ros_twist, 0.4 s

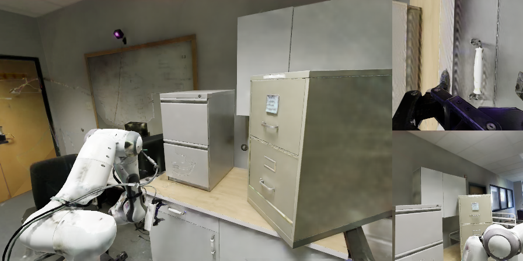R 568 192 -26, 88 -24 -40, -42 -3 -91, 86. Camera -180 -548 744, 81 53 -24, 54 -84 -4

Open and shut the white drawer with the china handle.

twist: {linear: {x: 0.001, y: 0.000, z: -0.002}, angular: {x: 0.00, y: 0.00, z: 0.00}}
gripper: {position: 0.087}
